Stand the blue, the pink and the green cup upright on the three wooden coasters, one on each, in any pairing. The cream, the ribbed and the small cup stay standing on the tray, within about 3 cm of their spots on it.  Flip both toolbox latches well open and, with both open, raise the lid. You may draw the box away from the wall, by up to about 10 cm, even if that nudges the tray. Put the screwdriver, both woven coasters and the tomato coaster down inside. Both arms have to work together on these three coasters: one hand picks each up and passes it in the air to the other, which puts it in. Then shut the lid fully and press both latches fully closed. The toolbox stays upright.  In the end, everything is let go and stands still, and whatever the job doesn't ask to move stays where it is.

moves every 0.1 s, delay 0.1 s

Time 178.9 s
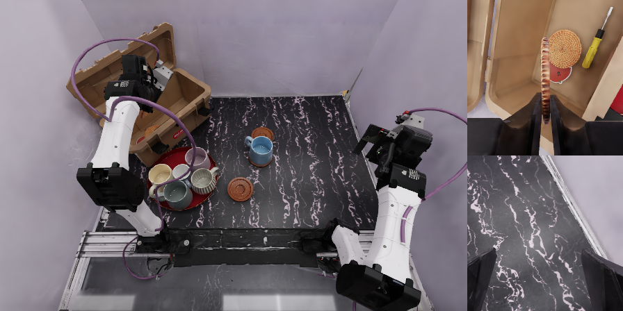C559 R618654351539550578589503454091 L418652400484575565582546466007

R507500507501499495500 L473556531482508497500
R507502505500500496500 L478546526488506499500
R507503504500500497500 L483541523492504500500
R505504504 L486543520495502503500
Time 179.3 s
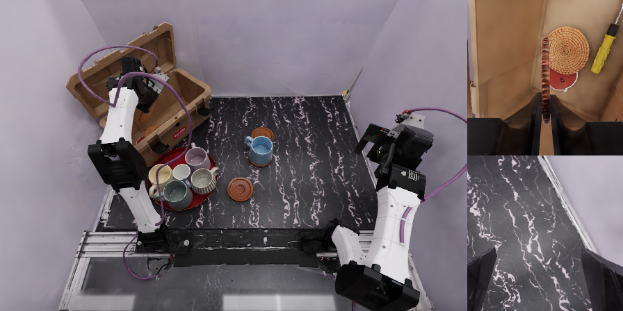C559 R619653352539547579590501456091 L410666408488583555581540457007

R504503502 L486545524499500505500
R502501502 L487551523500498507500
L487561518498497508500
L489562513497497507500
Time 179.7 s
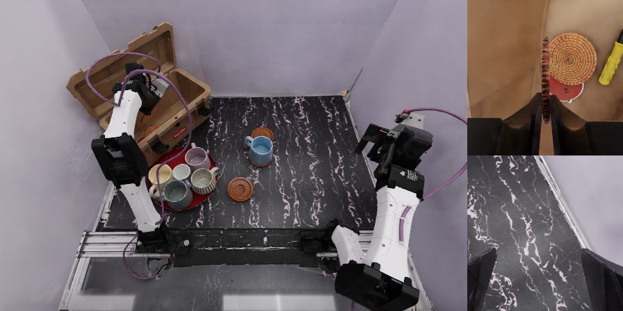C559 R620653353539546580590500456091 L408676413485582556580543458007

L491558509496498506500
L494548504496499504500
L496542501496499503500
L498533500496500502500
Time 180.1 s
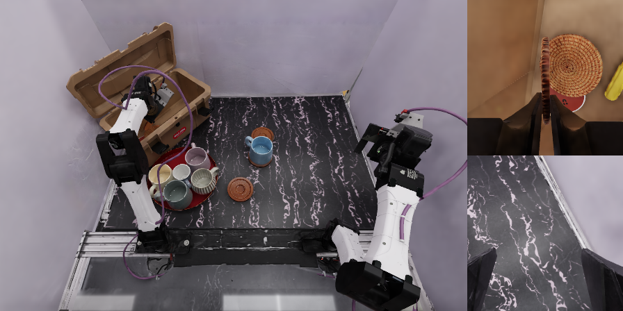C559 R620654353539547579590500456091 L406687414481582554579545459007

L499528500495500501500
L502526500494501500517
L505528499492502498517
L507531499491502497538
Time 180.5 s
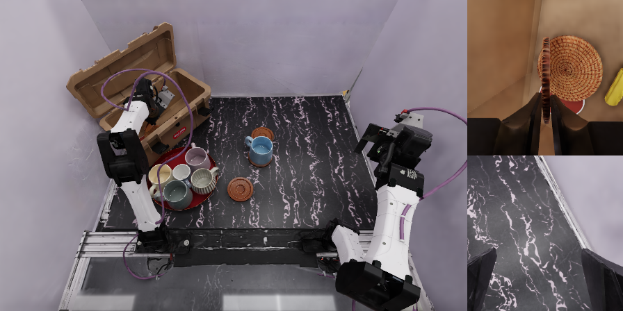C559 R620654353539547579590500456091 L406690414481582554579545459022

L509531500491503495525
L511529500491503495540
L513526500491504494524
L512524501492503494540
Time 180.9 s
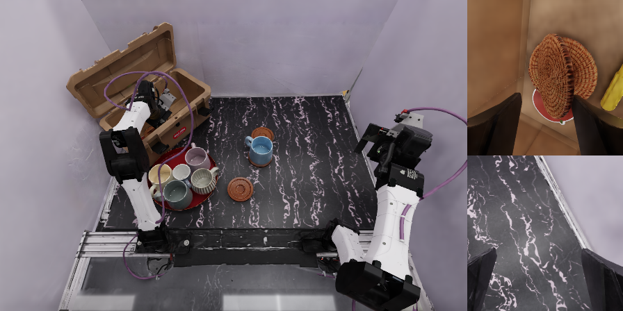C559 R620654353539547579590500456091 L406694414483585551579542456068

L512524502492503494525
L510522500492503495517
L509521499493502496500
L508518497493502497500
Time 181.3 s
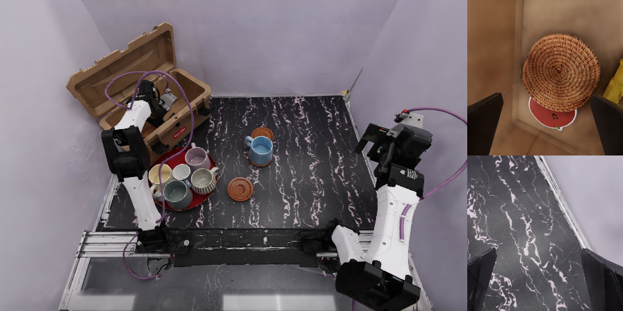C559 R620654353539547579590500456091 L407696415486586550580539454091

L507517497494502498500
L507517497494501498500
L507517497494501498500
L507516497494501498500
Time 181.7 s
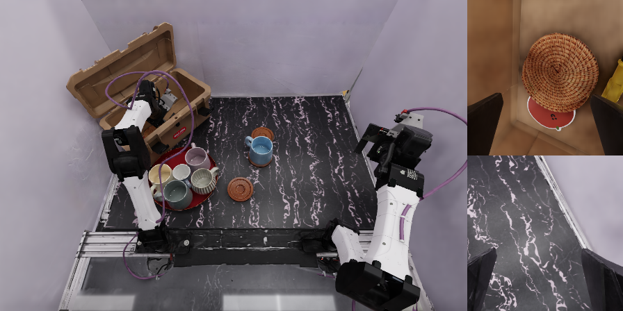C559 R620654353539547579590500456091 L408697415487587548580538453091

L505512497496501498500
L503505498
hold
L499497500
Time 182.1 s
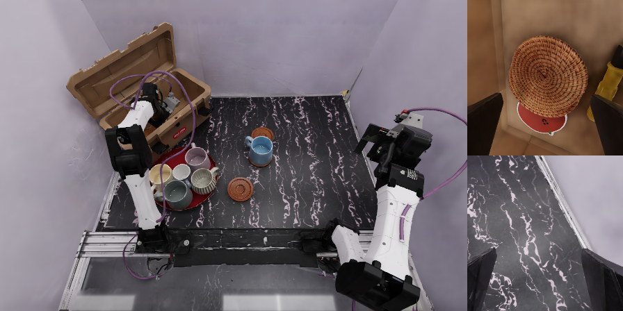C559 R620654353539547579590500456091 L410701414489589544580534451091

L499497500
L499497500
L499497500
L499497500
L499497500
L499497500
L499497500
L499497500
L499488497499500500494
L499479493497500500494
L498465497499499500488
L497455503503499501488
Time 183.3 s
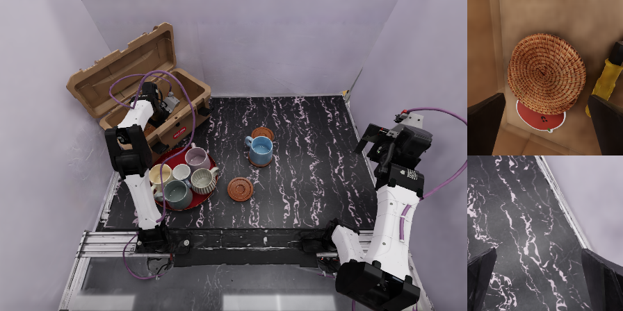C559 R620654353539547579590500456091 L410698414490590543580533450084

L498453504507497501488
L500455500509496502489
L504450495513493503488
L506441493518491504490
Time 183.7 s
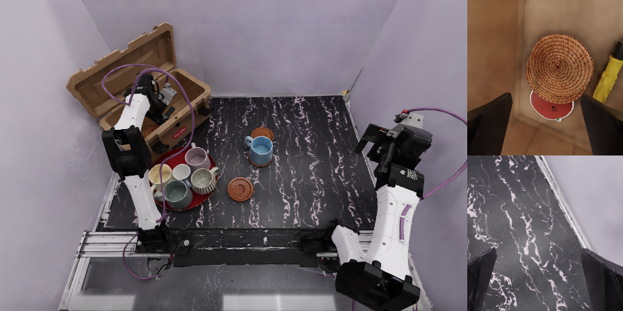C559 R620654353539547579590500456091 L410686416489586550581537455067

L509434488522490507488
L509429486524490511492
L502426487523489520494
L495424488521488527500
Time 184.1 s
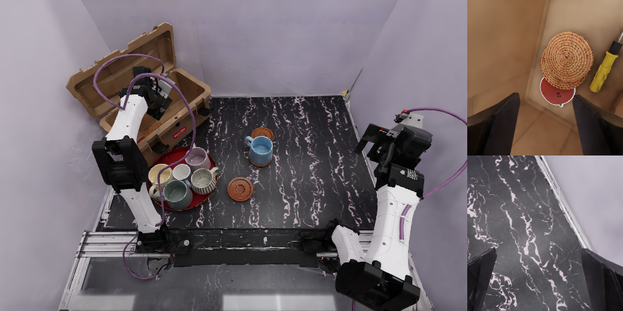C559 R620654353539547579590500456091 L414666410480573565581550469055

L488423491517488537505
L484423492513488545505
L483422492511487549510
L484418492511487550506
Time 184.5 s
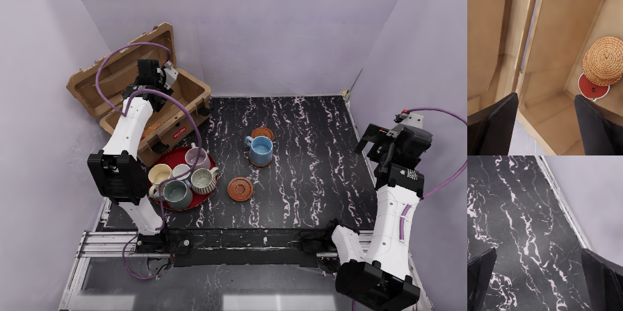C559 R620654353539547579590500456091 L415645409455551573561578483060

L486418490511487548509
L487419488511488545505
L489430489510489538508
L492439491509491533500
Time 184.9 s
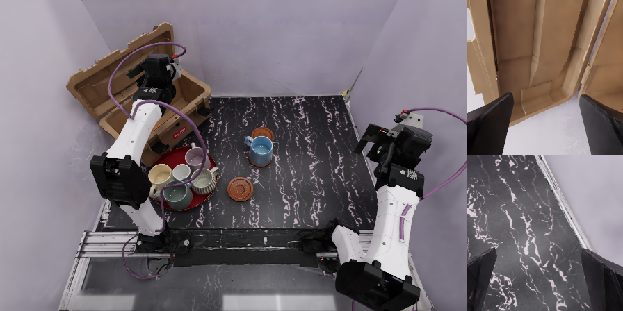C559 R620654353539547579590500456091 L414625408437521574524597494070

L489455496506492526505
L486467499504494520500
L481480503503494513500
L478493507501494507500
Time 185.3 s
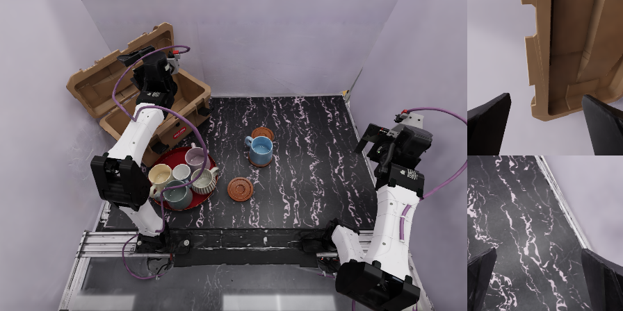C559 R620654353539547579590500456091 L412613409433503574504600500074

L480502507499494504500
L486507508498496502500
L493506507499497502500
L496502505
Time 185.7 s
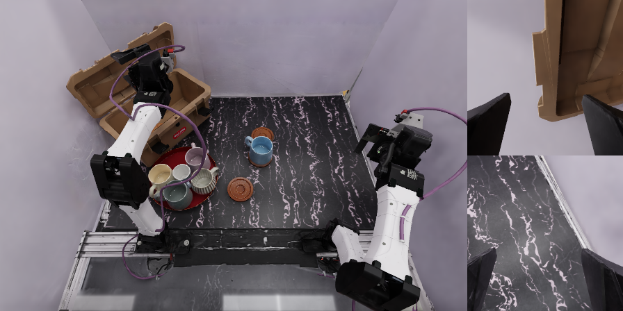C559 R620654353539547579590500456091 L408614409430502571502600499074

L496501504
L496501504
L496501504
L497501503
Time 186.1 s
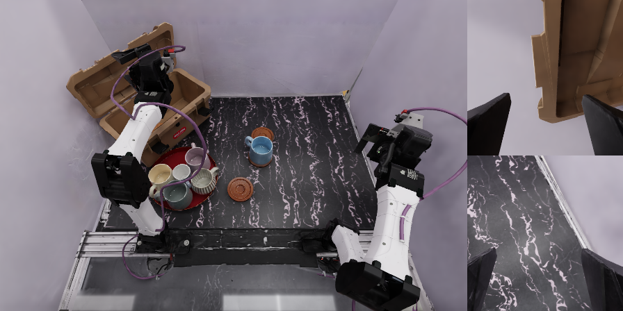C559 R620654353539547579590500456091 L408614411430501571501600499074

L497499500
L498497498
L499497498
L499498498
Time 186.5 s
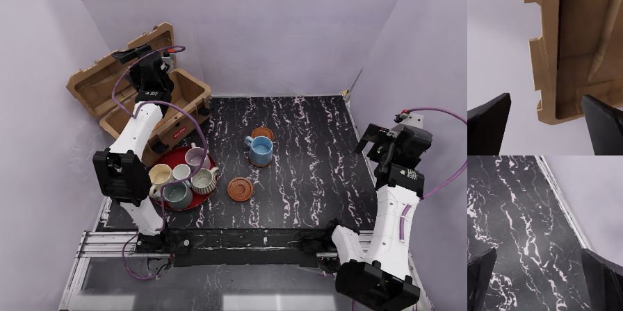C559 R620654353539547579590500456091 L407614411429500570500600500074

hold
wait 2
L492501509499502500500
L484502519499503500500
L475502527498503500500
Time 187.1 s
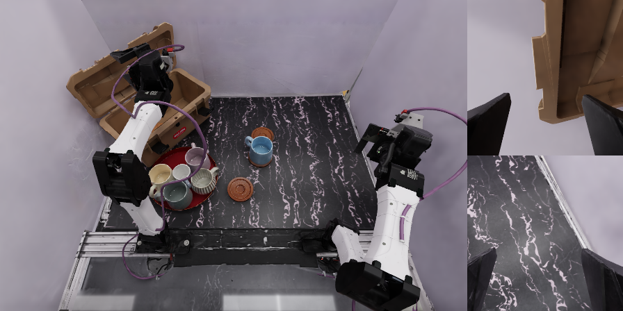C559 R620654353539547579590500456091 L405612411428499569501600501074

L471506533497504500500
L476509530496504500500
L482509525496504500500
L493508517497504500500
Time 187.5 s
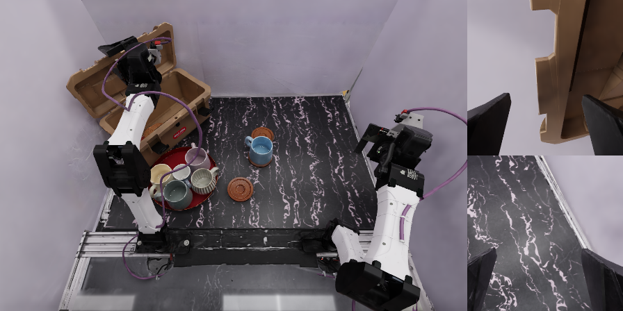C559 R620654353539547579590500456091 L394613418426499567501600502075

L500506512497505500500
L505505509497505500495
L505505508497504500495
L504505507497504500492
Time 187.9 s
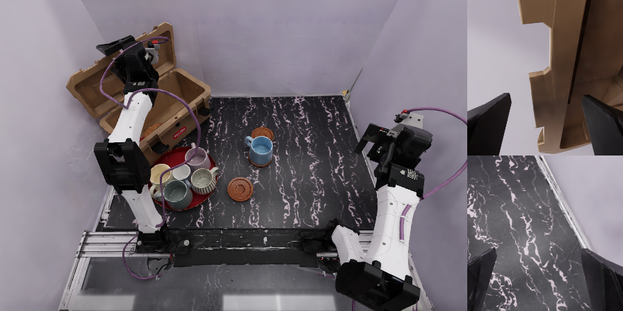C559 R620654353539547579590500456091 L393613420427499568500600502071

L504506507497504500492
L504507506497503500492
L503506505498502500492
L502505503499501500494
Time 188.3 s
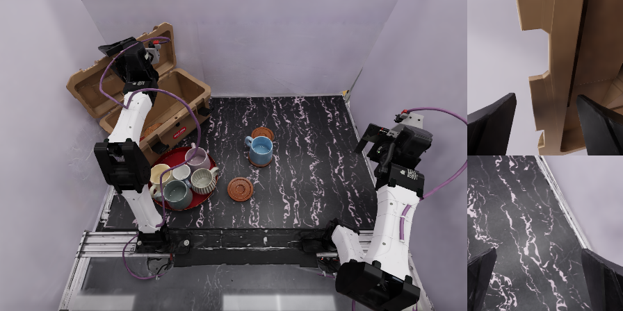C559 R620654353539547579590500456091 L394613421428500570501600500061

L502502501
hold
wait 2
L500500499500500500495
L500500499500500500495
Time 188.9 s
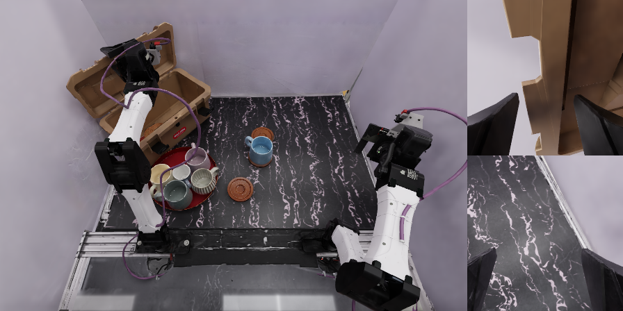C559 R620654353539547579590500456091 L394614421429501570501600499056

L499500499500500500492
L500500499500500500492
L500500499500500500492
L500498499501500500492
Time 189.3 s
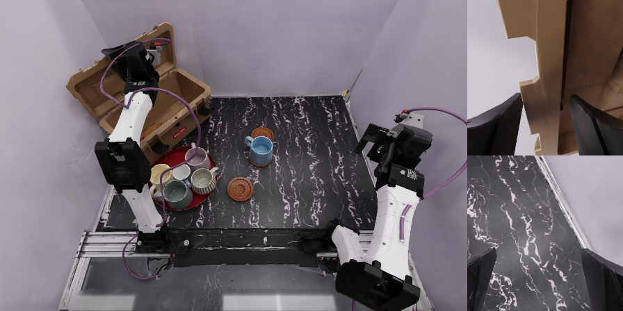C559 R620654353539547579590500456091 L394615422429502570501600498046

L500497499502500500492
L500496499502500500494
L500495499
L500495499
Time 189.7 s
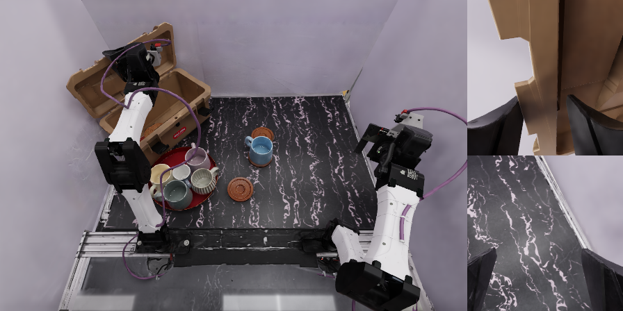C559 R620654353539547579590500456091 L394615422429502570501600497042

L500495499
L500495499502500500506
L500495499
L500495499
L500495499
L500495499
L500496499
L500496499
L500496499
L500496499
L500496499
L500496499
L500496499
L500496499
L500496499
L500496499
L500496499
L500496499
L500496499
L504491494507499503500
L508485489512499505500
L516488481514498508500
L522491473513498509500
L528498468512498507500
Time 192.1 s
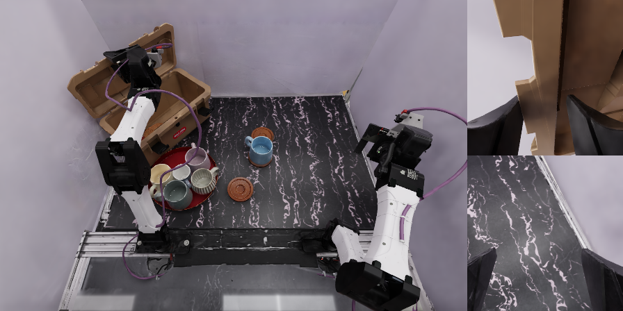C559 R620654353539547579590500456091 L396616419430491570494600506042

L531504466510497505500
L532511466506497502500
L531517467504497501500
L529522470500498499500
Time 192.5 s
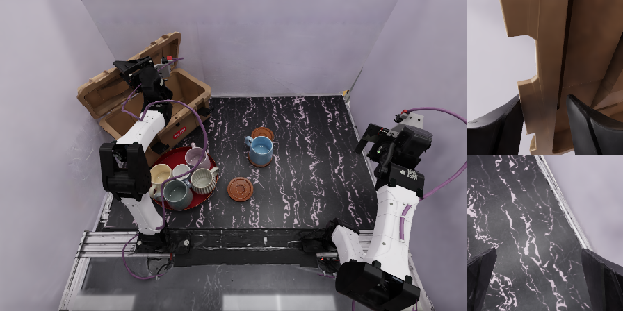C559 R620654353539547579590500456091 L406620412430482569489598514041

L526527473496498497500
L523530476490498495514
L521533479485498493512
L521535479484498491518
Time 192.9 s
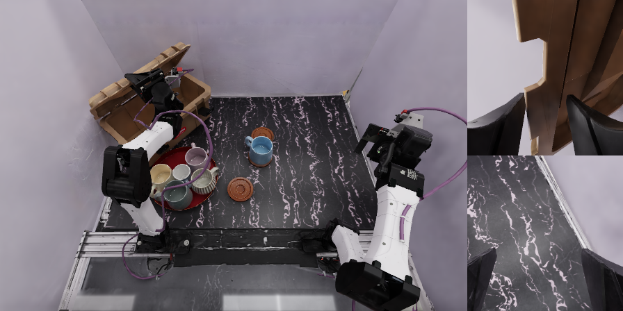C559 R620654353539547579590500456091 L413626404429484569493599515053

L521540480481498490508
L521542480482498492506
L520547481481498493500
L517556483480498495500
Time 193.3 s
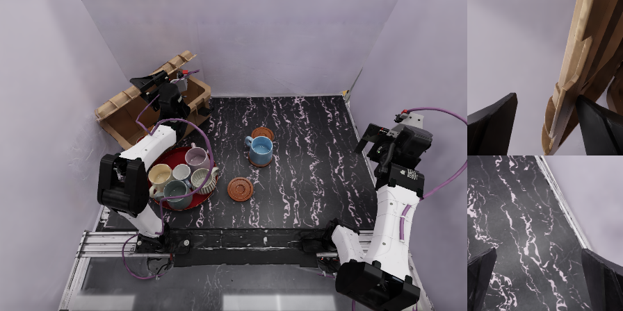C559 R620654353539547579590500456091 L420629399429494570504599513061

L518559483479498496500
L517558483480498498500
L517555483481498498500
L515550484483499500500
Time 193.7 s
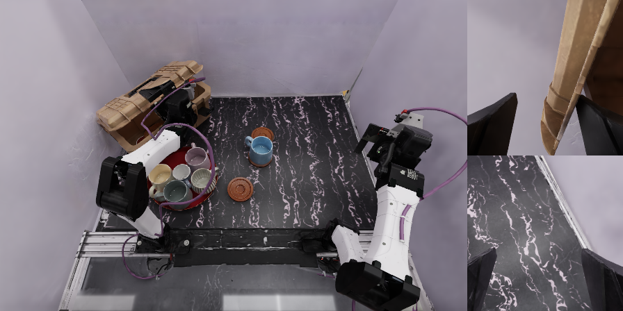C559 R620654353539547579590500456091 L425640396429503571510599506061

L513545484484499500500
L511544484484499501500
L510542483484498502500
L509541482484498502500
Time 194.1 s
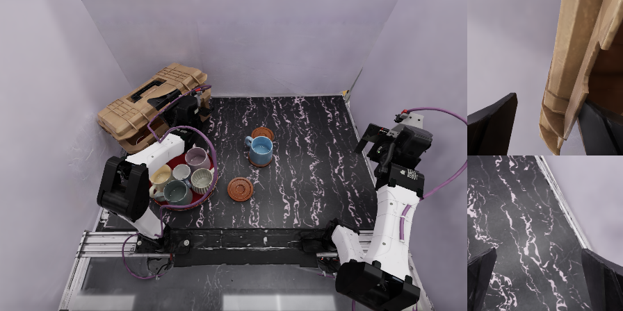C559 R620654353539547579590500456091 L429647394431509572515599502061

L508540481483497503500
L509534478483497503500
L510529474483496504500
L514524470484496505500
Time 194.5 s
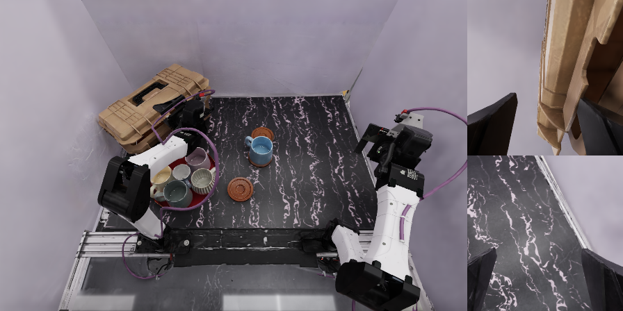C559 R620654353539547579590500456091 L433653392432514572518598498061

L516518466486495506500
L517511468488496507500
L516508472489497508500
L508508479488496509500
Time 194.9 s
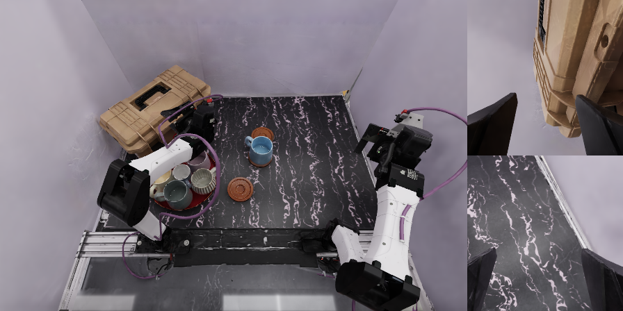C559 R620654353539547579590500456091 L441654386434516573520598497061

L500508484488496509500
L494508486489495509500
L493509487488495509500
L493509487488495510500
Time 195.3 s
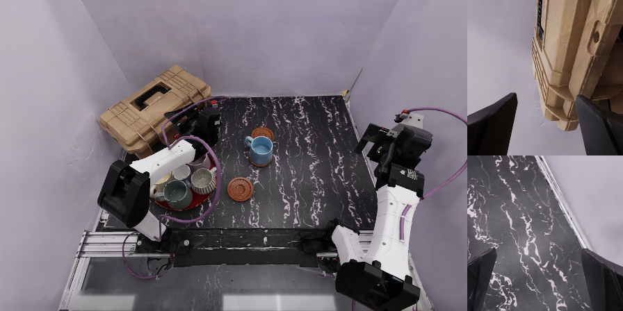C559 R620654353539547579590500456091 L443654385434516573521598497061

L493508488488495510500
L494508489489496510500
L495509491489498509500
L497510493489499507500
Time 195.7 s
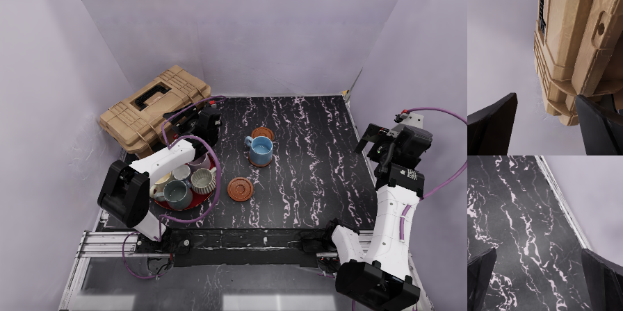C559 R620654353539547579590500456091 L441654383431516570519598497061

L498510495490500506500
L499510496491500505500
L499508498493501504500
L500506500495500503500
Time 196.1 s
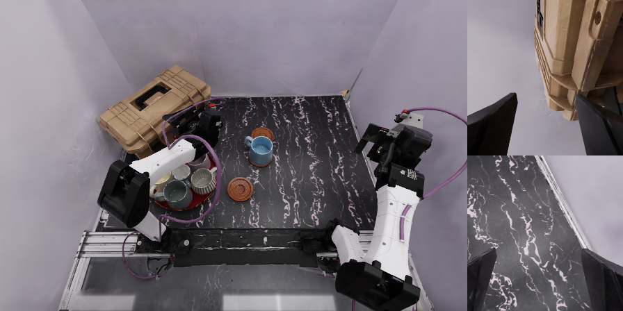C559 R620654353539547579590500456091 L441655382430517569515598490061

L500504501497500502500
L500502501
hold
L500498500
